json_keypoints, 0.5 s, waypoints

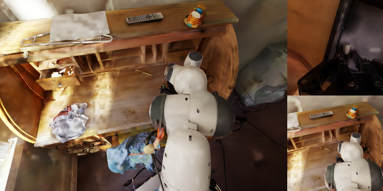R 557 498 200, 18 8 -98, -98 5 -17, 25. Camera 3 179 1026, 26 42 -87, 85 -53 0
{"arm": {"points": [535.9, 487.6, 317.4, 579.3, 496.5, 203.6, 535.0, 499.0, 195.8]}}

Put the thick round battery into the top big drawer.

{"arm": {"points": [538.0, 489.2, 317.3, 580.6, 498.9, 203.5, 538.6, 501.2, 196.1]}}
